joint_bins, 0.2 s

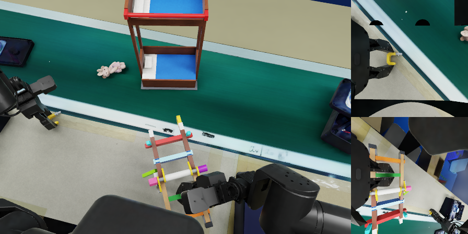R joints -76 -70 91 -156 -32 43 44, 192 -49 131, -16 49 -86, 87 47 10, 14. L joints 56 96 35 -99 39 52 -44, 349 525 11, 0 0 -100, -69 -73 0, 48. Camera 126 -43 881, 38 10 -92, 25 -97 0

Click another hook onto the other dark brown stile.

128 128 128 128 128 128 128 0 128 128 128 128 128 128 128 9
